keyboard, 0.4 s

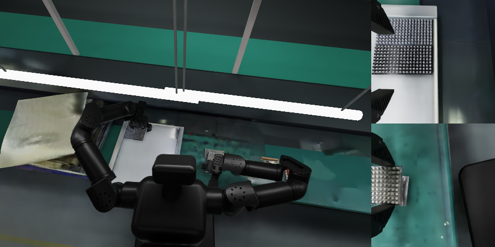R 181 1183 385, 4 98 22, -97 -1 23, 68. L -277 1188 665, -18 97 13, 97 20 -13, 91. Camera 1260, 2 86 51, 100 -2 0

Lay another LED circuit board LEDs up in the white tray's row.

R> a9 r5 w14 q7 l1 x11 L> d14 r15 s11 k3 e2 l1 x1
